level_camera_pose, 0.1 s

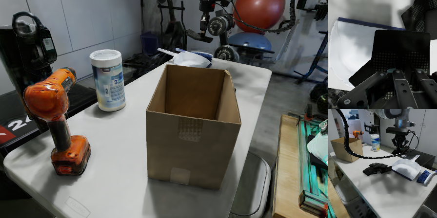R 210 230 1039, -1 100 0, -33 -1 -94, 12. Camera 434, 2 56 83, 100 -3 0
R552557510499600500467499406012

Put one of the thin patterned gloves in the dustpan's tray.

R547577523500600501467500406003
